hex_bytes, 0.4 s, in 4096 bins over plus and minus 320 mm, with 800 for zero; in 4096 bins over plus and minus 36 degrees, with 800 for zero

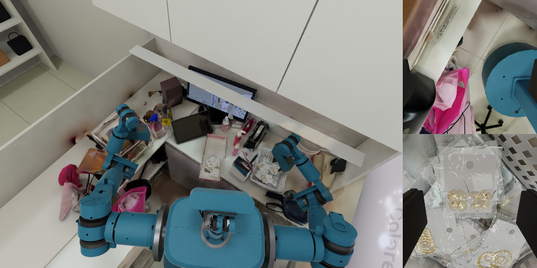R 478 1197 542, 4 100 -1, 33 -3 -94, 56. L -309 1057 607, 3 100 3, 99 -3 -11, 72. Camera 1288, 2 85 53, 100 -2 0

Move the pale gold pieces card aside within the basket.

7FA7DC8B881A7FC8013EF800800800800800800000
